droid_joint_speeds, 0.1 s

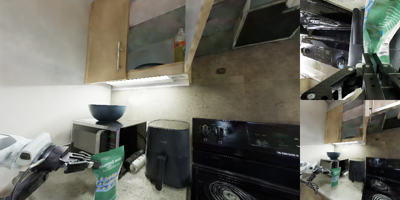R joints -26 -76 103 -166 14 144 90, 357 71 174, 61 -74 -28, 74 66 -13, 7. Camera 74 -256 398, 93 37 8, 37 -93 3

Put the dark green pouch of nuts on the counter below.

[-0.04, 0.01, 0.08, 0.02, 0.03, 0.02, 0.04, 1.00]
